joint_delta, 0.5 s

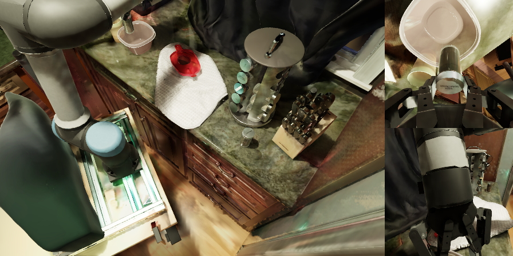R joints -140 -78 86 -86 -65 62, 254 520 204, -42 20 -88, -43 -90 0, 41. Camera 115 -449 834, 21 44 -87, 90 -43 0

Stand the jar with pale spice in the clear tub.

R504519554424501504460
